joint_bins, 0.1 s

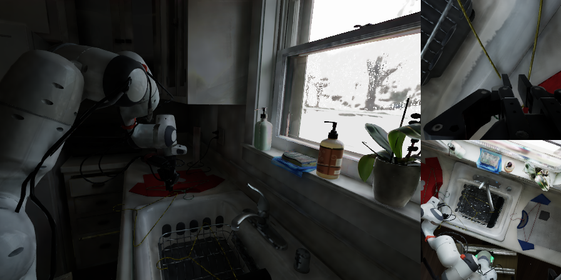R joints 16 26 25 -109 -19 133 35, 488 402 81, 5 -1 -100, -32 95 -2, 16. Camera 130 -426 517, 56 80 -22, 82 -57 3

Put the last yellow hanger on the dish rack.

130 132 126 129 127 132 131 46
